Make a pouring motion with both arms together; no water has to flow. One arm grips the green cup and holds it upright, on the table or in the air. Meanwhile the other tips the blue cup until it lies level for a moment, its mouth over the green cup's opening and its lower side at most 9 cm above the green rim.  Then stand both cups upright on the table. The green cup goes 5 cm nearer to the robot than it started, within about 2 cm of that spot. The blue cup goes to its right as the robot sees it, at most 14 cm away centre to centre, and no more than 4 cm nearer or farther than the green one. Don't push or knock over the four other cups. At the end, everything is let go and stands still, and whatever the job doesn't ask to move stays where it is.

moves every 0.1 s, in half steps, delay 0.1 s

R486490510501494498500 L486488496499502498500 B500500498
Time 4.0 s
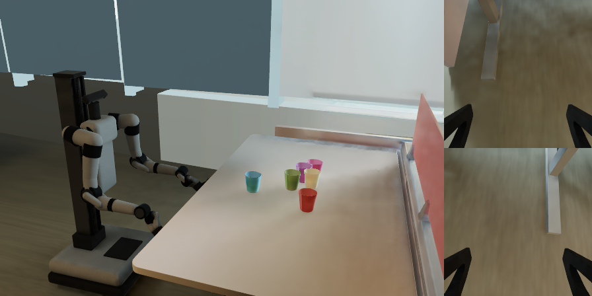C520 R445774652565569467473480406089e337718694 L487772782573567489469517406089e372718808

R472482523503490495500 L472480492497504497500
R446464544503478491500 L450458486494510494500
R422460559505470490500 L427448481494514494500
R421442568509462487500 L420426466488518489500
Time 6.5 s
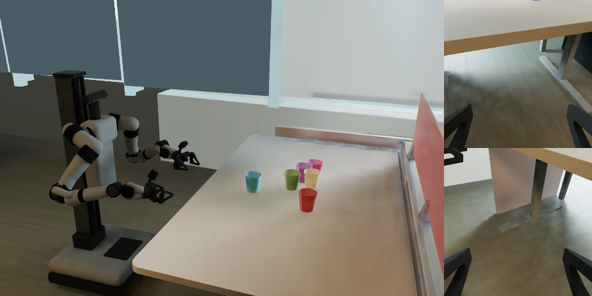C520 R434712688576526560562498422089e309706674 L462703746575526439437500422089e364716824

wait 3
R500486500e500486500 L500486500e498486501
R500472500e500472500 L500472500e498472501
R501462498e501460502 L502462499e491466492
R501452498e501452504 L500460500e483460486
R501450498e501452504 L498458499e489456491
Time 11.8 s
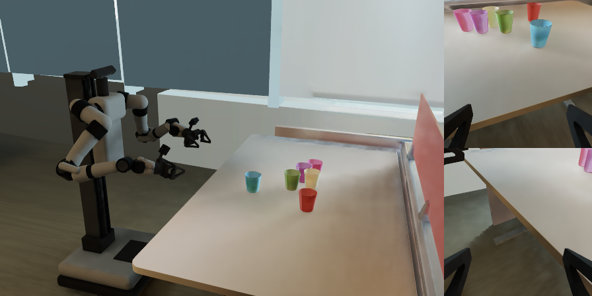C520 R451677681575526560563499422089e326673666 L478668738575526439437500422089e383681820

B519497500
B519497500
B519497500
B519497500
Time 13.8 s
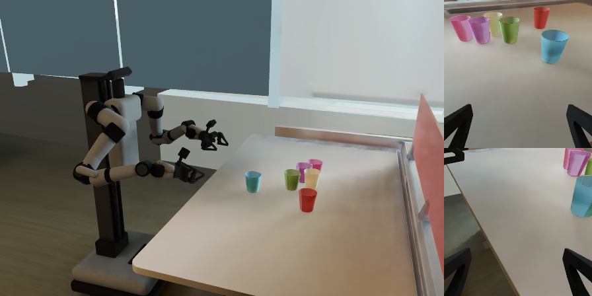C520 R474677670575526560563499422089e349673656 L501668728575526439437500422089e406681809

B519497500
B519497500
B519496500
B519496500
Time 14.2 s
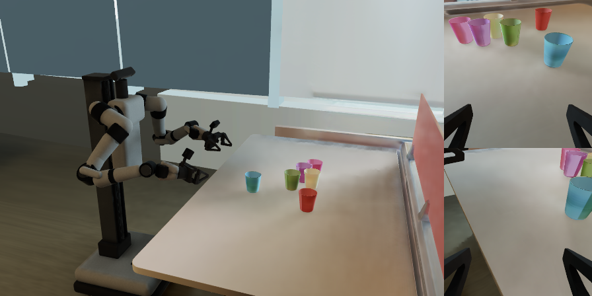C520 R478677668575526560563499422089e353673654 L506668726575526439437500422089e410681807

B519496500
B519497500
B519497500
B519497500
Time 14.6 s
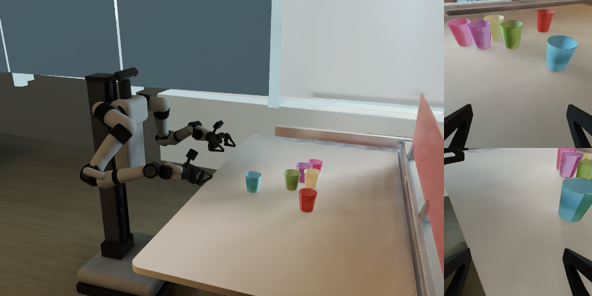C520 R483677666575526560563499422089e358673651 L511668724575526439437500422089e415681805

B519497500
B519497500
B519497500
B519497500
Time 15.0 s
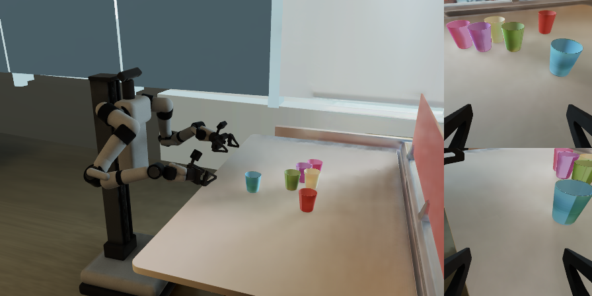C520 R488677664575526560563499422089e363673649 L515668722575526439437500422089e420681803

B519497500
B519497500
B519497500
B519497500
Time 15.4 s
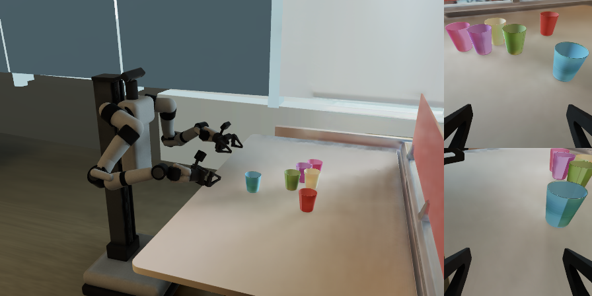C520 R492677662575526560563499422089e367673647 L520668720575526439437500422089e424681801

B519496500
B519496500
B519496500
B519497500
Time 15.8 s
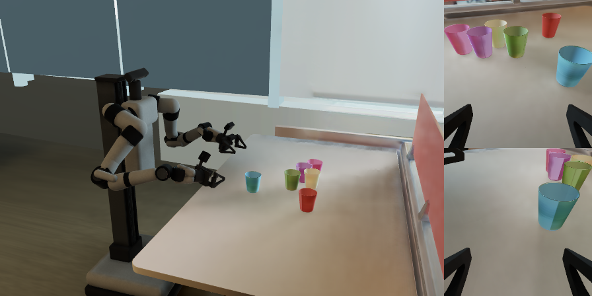C520 R497677660575526560563499422089e372673645 L524668717575526439437500422089e429681799

B519497500
B519497500
B519497499
B519497500
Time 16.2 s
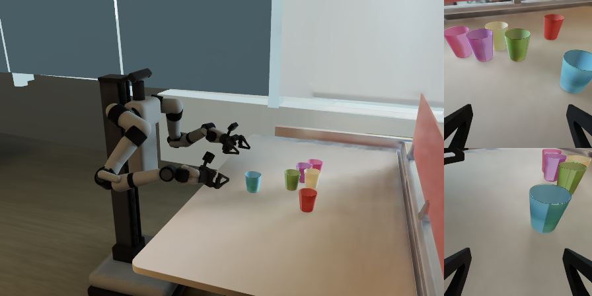C520 R501677658575526560563499422089e376673643 L529668715575526439437500422089e433681796

B519497500
B519497500
B519497500
B519497500
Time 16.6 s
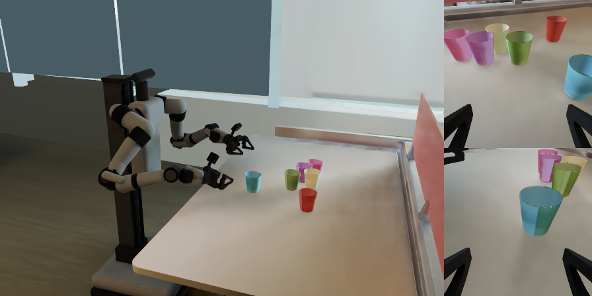C520 R507677655575526560563499422089e382673641 L534668713575526439437500422089e439681794

B519497500
B519497500
B519496500
B519496500
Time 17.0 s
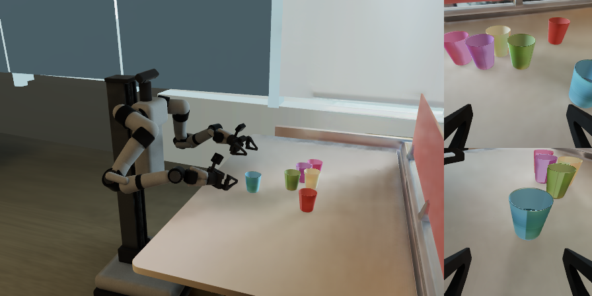C520 R511677653575526560563499422089e386673638 L539668711575526439437500422089e443681792

B519496500
B519497500
B519497500
B519497500
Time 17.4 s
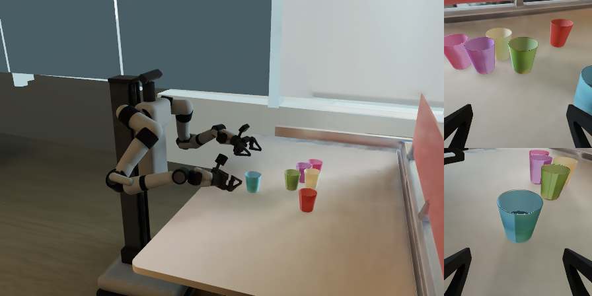C520 R515677651575526560563499422089e390673637 L543668709575526439437500422089e447681790

B519497500
B519497500
B519497500
B519497500
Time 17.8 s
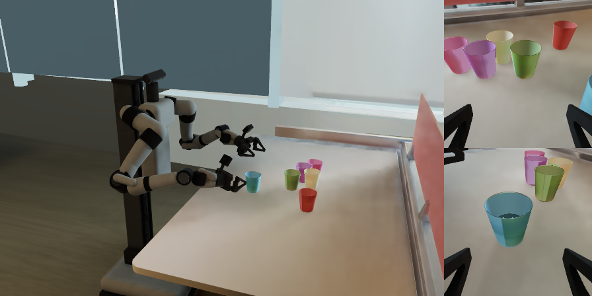C520 R520677649575526560563499422089e395673635 L548668707575526439437500422089e452681788

B514497500
B509498500
hold
hold
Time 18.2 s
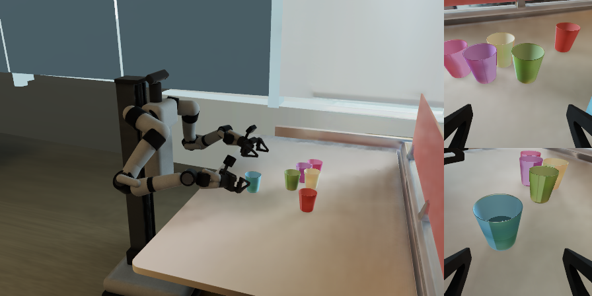C520 R523677648575526560563499422089e398673633 L551668705575526439437500422089e455681786

hold
hold
R499502504 L510506491
R500506508502500499500 L517514480498498499500
R503512516503500497500 L532530463497496497500
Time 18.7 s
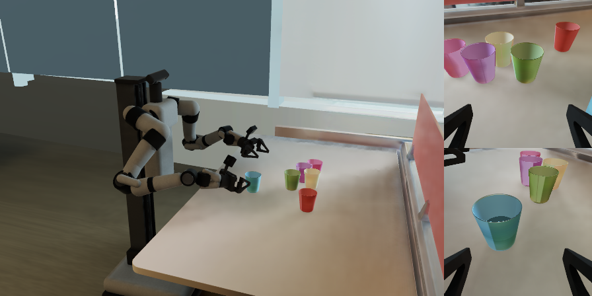C520 R524678648575526560563499422089e398673633 L552670704575526439437500422089e456681785

R504520526505500494500 L545534450496494493500
R502528527505502494500 L556542443496492493500e516520424
R501532525505502496500 L558542438495490491500e514522408
R503528524505502496500e497506509 L552540430492494494500
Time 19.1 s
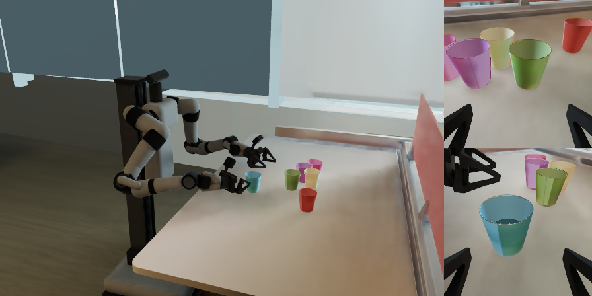C520 R524681653576522562564499423089e398675635 L561679695579522442441501419089e459683776

R505526524503502495500e498504507 L548536433494496495500
R503520516 L540518454496496493500
R501518510502500499500 L527508465496498495500e501504443
R501508502 L511500480e492506461
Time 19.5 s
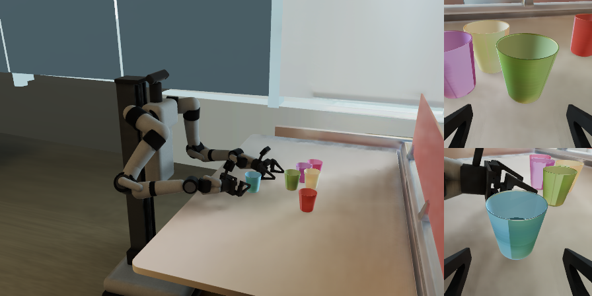C520 R525685658576518562563499423089e398676637 L570687683581518444443500418089e463684763

R501504502 L503496491
hold
hold
hold
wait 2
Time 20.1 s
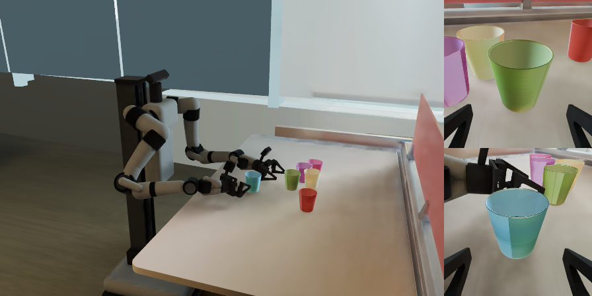C520 R525686658576518562563500423089e398676637 L570687682581517444444499417089e462685759

hold
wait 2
R508500506 L509500495
R515500514498500499500 L517502488
R533496525 L535502477502500499500
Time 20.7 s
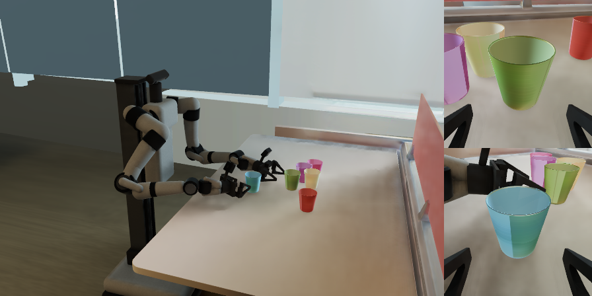C520 R525687659576518563564500423089e399677638 L571689682581518444444499417089e463685758

R547488530 L548488464
R552486532 L553482461e534478441
R551488528 L551480461e532476440
R542490521 L538482467
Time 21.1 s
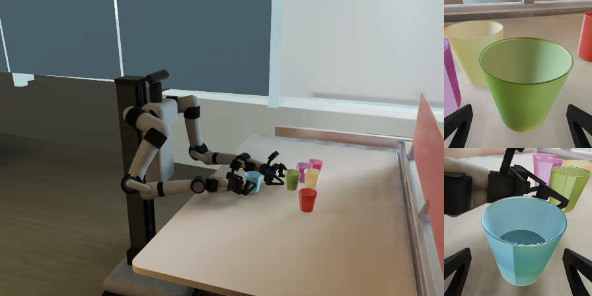C520 R533687666576518563564499423089e405678638 L580691676581519445444501417089e468682751

R532490515 L527484473
R518492505499502498495 L515484487499500498495
R508494500500502500495 L506488494499498498495
R503496495498502501490 L501490498500500500490
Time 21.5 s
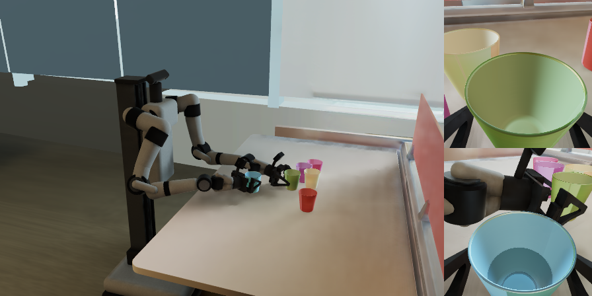C520 R537687669576517563564499423086e410679640 L584690673581518445444500417086e472679745

R503496497498502501490 L501488498499500498490
R503494497498502501490 L501492498500500500490
R501494498500500500490 L501494498500500500490
R502494499499500498490 L502492499500500500490
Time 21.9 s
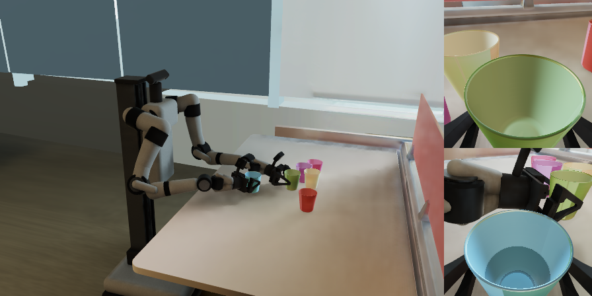C520 R538687669577518562563499422072e411679640 L584689673581518445444500417070e472679745

R500494500499500498490 L501494498500500500490
R500494500500500500495 L499496498498500501490
R500496500500500500495 L499496498498500501495
R500494500499500498495 L500498500500500500495
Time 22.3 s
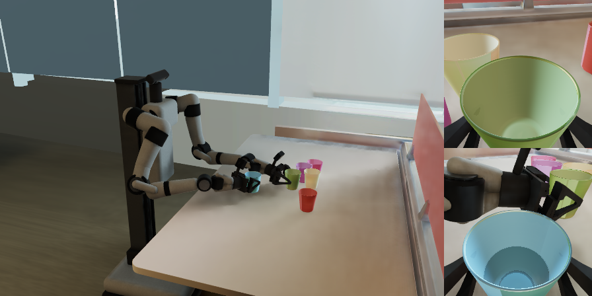C520 R538687669577518562563499422070e411679640 L585689672581518445444501417067e472679745

R500494500499500498505 L500498500500500500495
R500496500 L500500500500500500505
R501496502
R500496500
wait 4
R500488500 L500494500
R500476500 L498490501
R502454499 L492484500500508500500
